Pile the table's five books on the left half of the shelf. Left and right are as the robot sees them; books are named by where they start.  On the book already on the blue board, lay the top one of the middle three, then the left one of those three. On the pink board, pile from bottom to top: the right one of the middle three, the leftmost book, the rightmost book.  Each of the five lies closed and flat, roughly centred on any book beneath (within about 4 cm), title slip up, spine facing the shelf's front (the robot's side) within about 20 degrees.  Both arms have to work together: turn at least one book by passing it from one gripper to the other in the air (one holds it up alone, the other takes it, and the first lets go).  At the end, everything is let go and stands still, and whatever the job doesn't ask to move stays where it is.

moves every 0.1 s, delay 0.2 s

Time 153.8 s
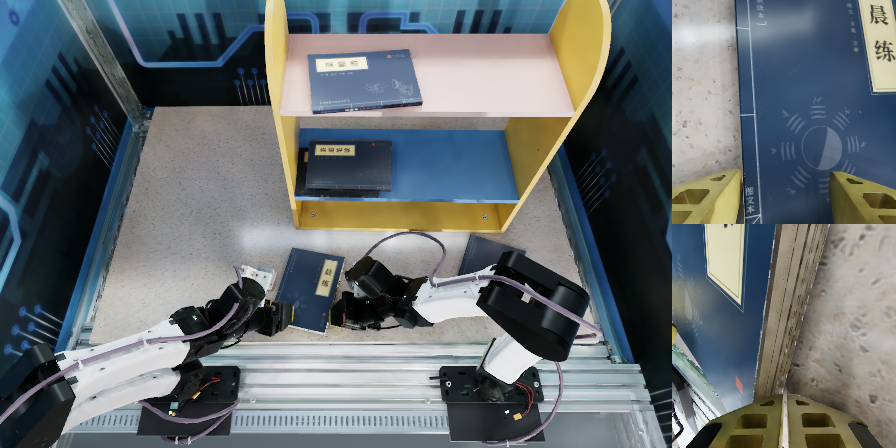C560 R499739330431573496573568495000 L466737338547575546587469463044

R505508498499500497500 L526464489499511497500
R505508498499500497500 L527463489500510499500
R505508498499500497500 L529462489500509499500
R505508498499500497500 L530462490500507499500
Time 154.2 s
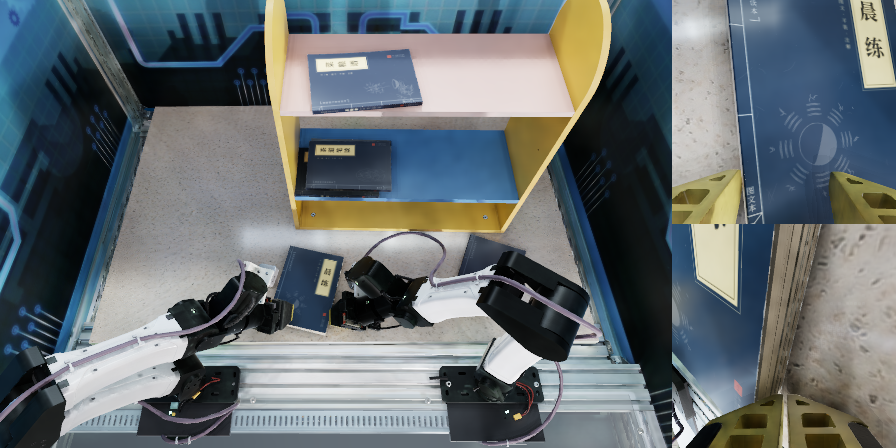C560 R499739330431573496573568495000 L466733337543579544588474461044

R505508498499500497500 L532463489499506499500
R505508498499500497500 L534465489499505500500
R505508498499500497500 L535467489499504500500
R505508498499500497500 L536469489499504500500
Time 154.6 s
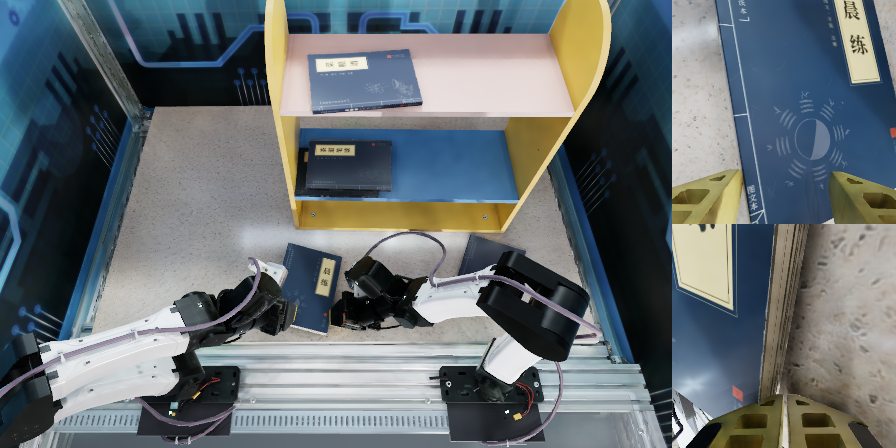C560 R499739330431573496573568495000 L467727336534583545590486458044

R505508498499500497500 L538472488498503499500
R505508498499500497500 L539474488498503499500
R505508498499500496500 L540476487498502500500
R505508498499500497500 L542478487498502500500
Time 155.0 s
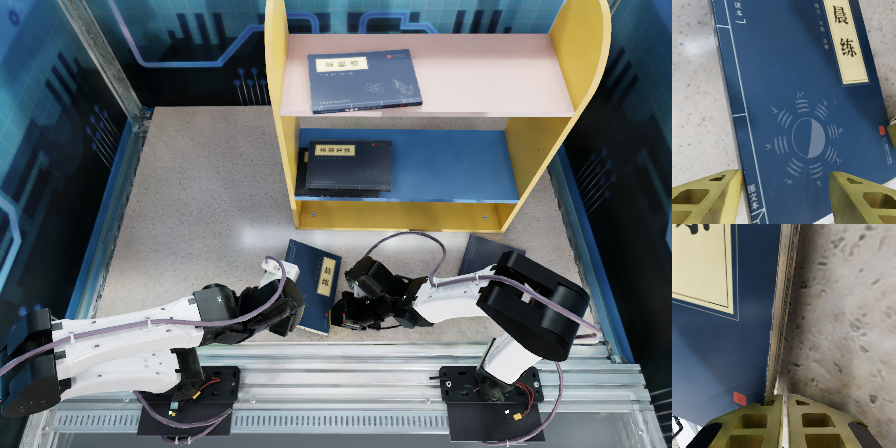C560 R499739330431573496573568495000 L470721335522585548591500458044

R505508498499500497500 L543480486498502500500
R505508498499500497500 L542485486498501499500
R505508498499500497500 L539489486498501498500
R505508498499500497500 L535494486497501498500
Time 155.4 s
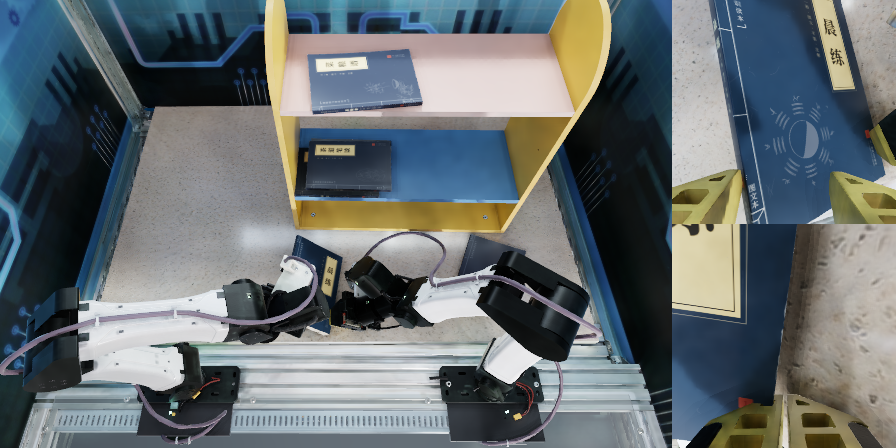C560 R499739330431573496573568495000 L475714334511584553590513459044

R505508498499500496500 L529498486495501496500
R505508498499500497500 L527500487494501496500
R505508498499500497500 L526502487494501497500
R505508498499500497500 L526502486494501499500
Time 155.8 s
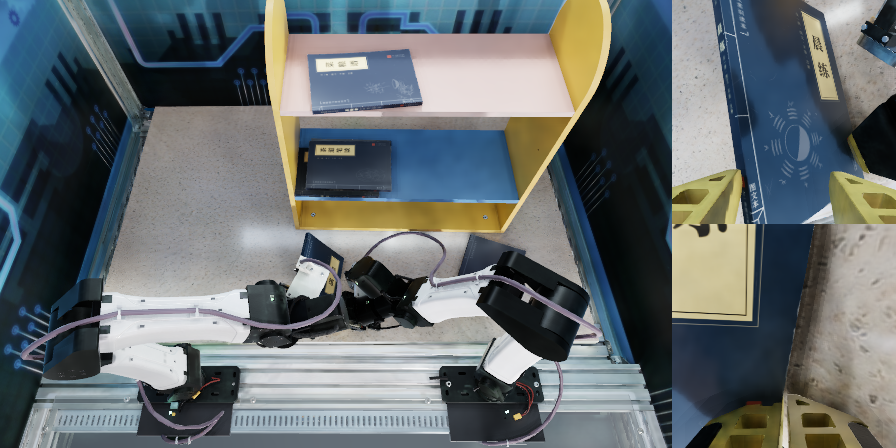C560 R499739330431573496573568495000 L480711333508582556590519460044

R505508498499500496500 L525503486495501501500
R505508498499500496500 L521505487494500500500
R505508498499500497500 L515508488493500500500
R505508498499500497500 L509510488493500500500
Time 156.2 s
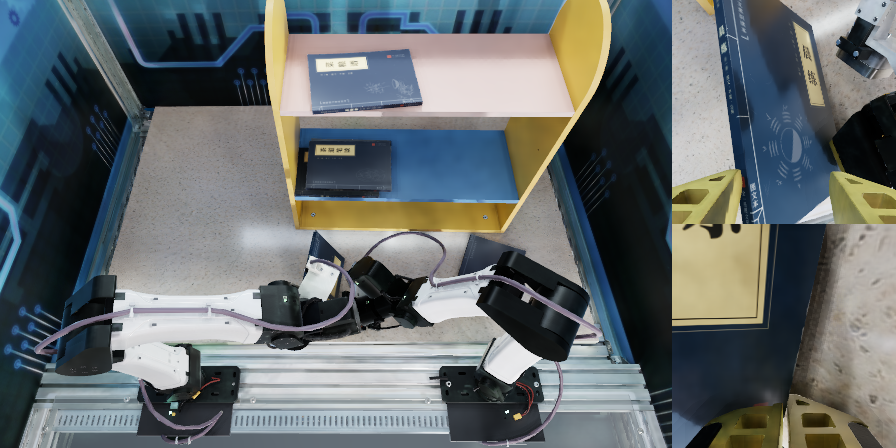C560 R499739330431573496573568495000 L485708333508581558589520460044

R505508498499500496500 L507511489493501501500
R505508498499500496500 L507511489493501501500
R505508498499500496500 L507511489493501501500
R505508498499500496500 L507511489493501501500
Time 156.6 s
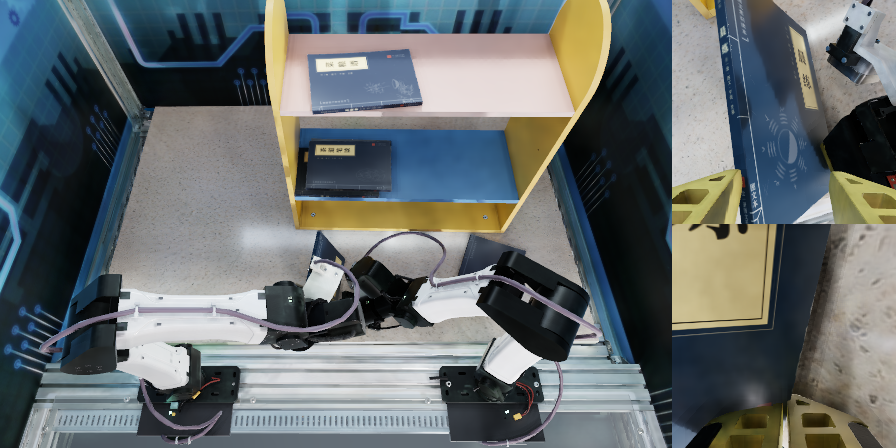C560 R499739330431573496573568495000 L486708333508581558590520461044

R505508498499500497500 L507511489493501501500
R505508498499500497500 L507511489493501501500
R507503504499506496500 L507511489493501501500
R508499510499512495500 L507511489493501501500
R510495516499517494500 L507511489493501501500
R512491521501521493500 L507511489493501501500
R512487523501522493500 L507511489493501501500
R510483524501522495500 L507511489493501501500
R509473529501516494500 L507511489493501501500
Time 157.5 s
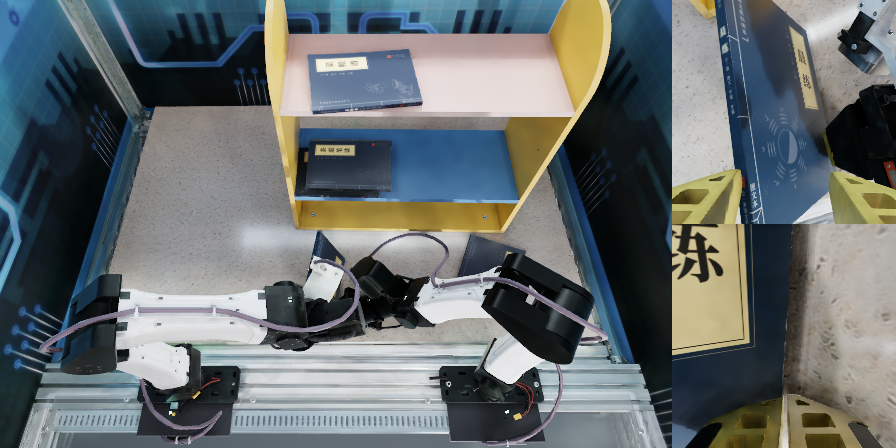C560 R501739333435576505574565484000 L486708333508581558590520461044

R510464534502511494500 L507511489493501501500
R511461535502507493500 L507511489493501501500
R513460533502505491514 L507511489493501501500
R513461526500503488510 L507511489493501501500
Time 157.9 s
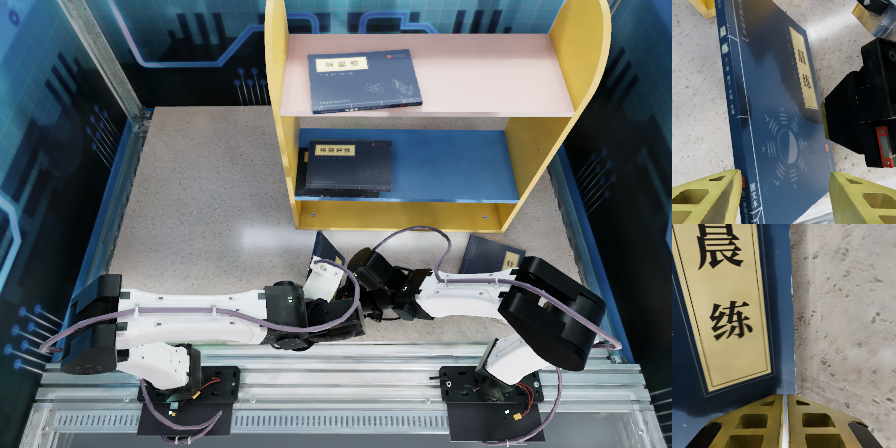C560 R502733340440579514575562474000 L486708333508581558590520461044

R511464519500501489507 L507511489493501501500
R510462514499501488518 L507511489493501501500
R510463508498500487519 L507511489493501501500
R510472505498500488511 L507511489493501501500
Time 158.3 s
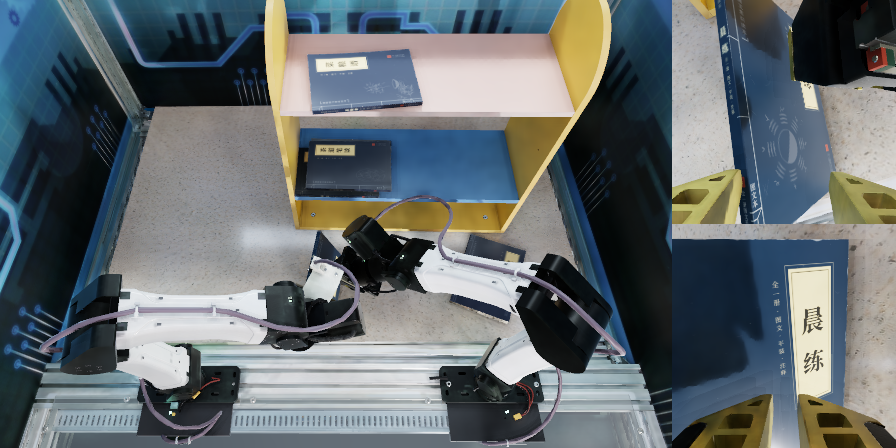C560 R502720349445581518577558473015 L486708333508581558590520461044

R505475503497500489521 L507511489493501501500
R502479501496500488520 L507511489493501501500
R491489504497501491525 L507511489493501501500
R482499505498500494515 L507511489493501501500
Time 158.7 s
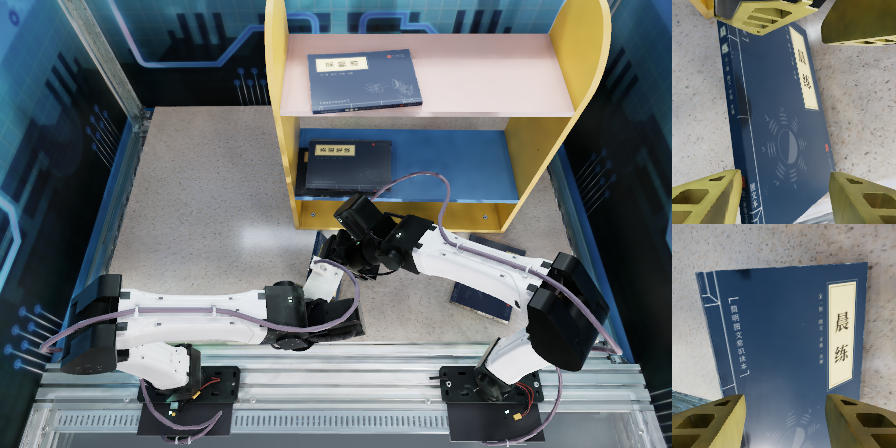C560 R501709352450585518580553472044 L486708333508581558590520461044

R482518502498501494512 L507511489493501501500
R483527504498502495500 L507511489493501501500
R487526506 L507511489493501501500
R487521509502502501500 L507511489493501501500
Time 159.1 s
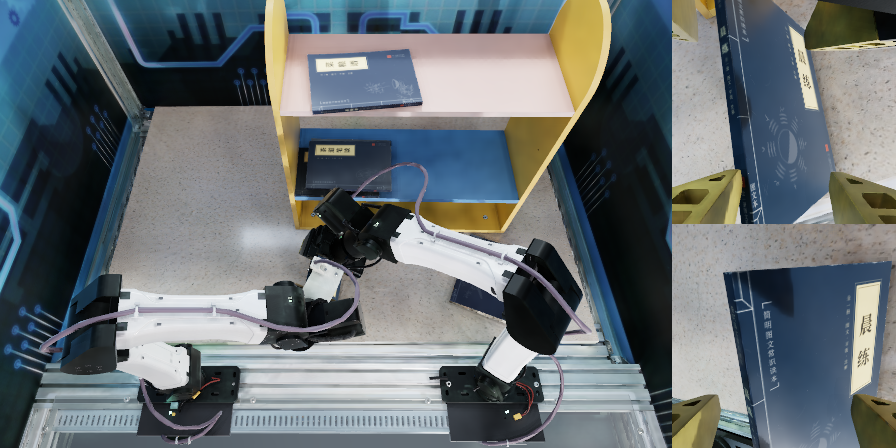C560 R495712353455588514584547472067 L486708333508581558590520461044

R494514508503502502500 L507511489493501501500
R500510505502502502500 L507511489493501501500
R515499500502501501492 L500501493495501501500
R528489498502501501492 L492492496498500501500
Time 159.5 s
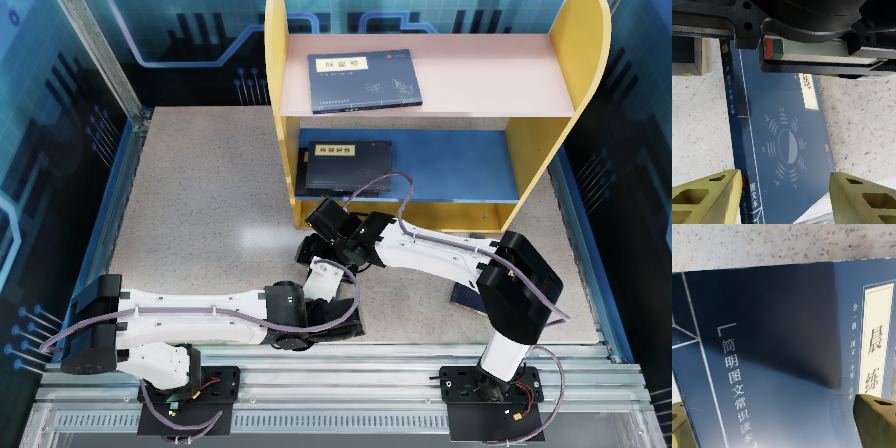C560 R493719353457589514584545471068 L486708333508581558590520461044

R528486497501501500495 L492492496
R533485495501501499489 L479486496496500495500
R533486495500500499490 L468481497494500490500
R530490494499500499495 L469484497494501491500
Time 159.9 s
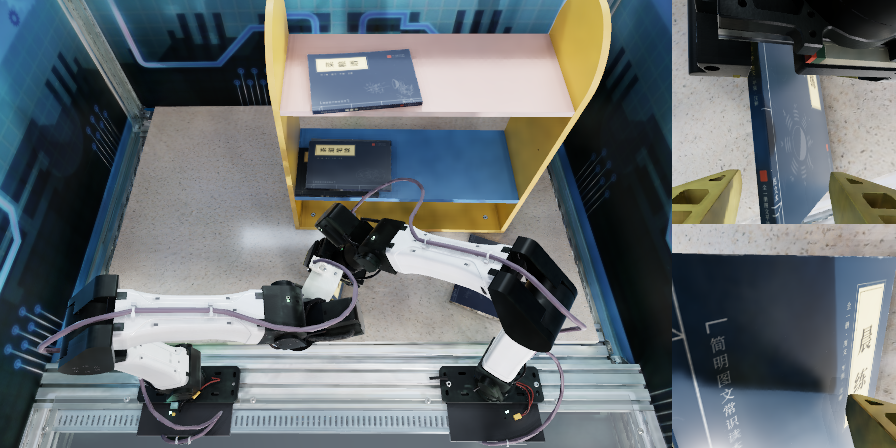C560 R497719352455588516583547471058 L486707332510581557590517460044

R524490495 L464489501494501492500
R517490495 L462498501493503494500
R515491495 L460502501493503495500
R513490495499498499492 L475499498495504497500
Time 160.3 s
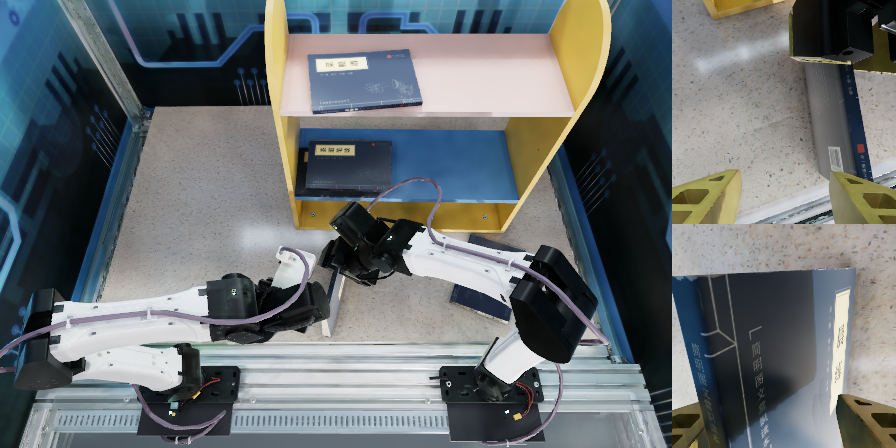C560 R503717352456588517583547470051 L477701333522581555592501462044

R511490496499498500492 L491501495496506500500
R508490496499499500488 L498506494496505504500
R506490497499499500492 L497507496497504505500
R506490497499499500461 L497506497497502504500
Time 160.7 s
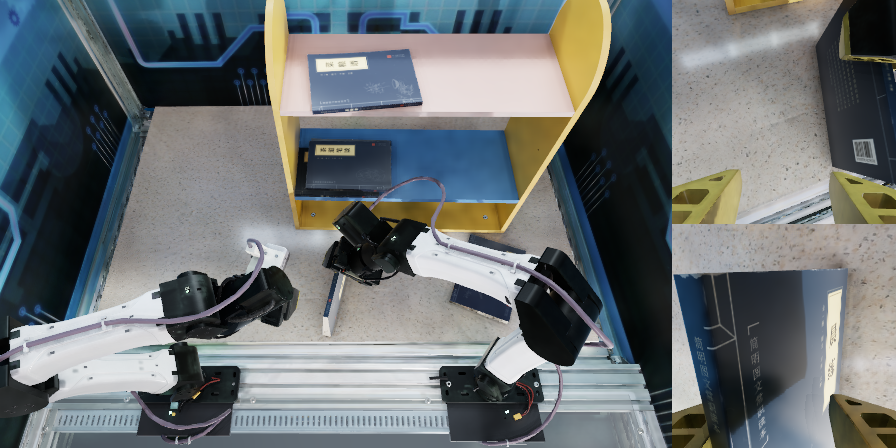C560 R504717351456588517583547471041 L470700333529580552592493461044

R506489497499499500465 L496506498498502504500
R505487498499499501486 L496505498498501504500
R504486499500499501492 L496504498499501503500
R503480500500499502492 L496503498499501503500
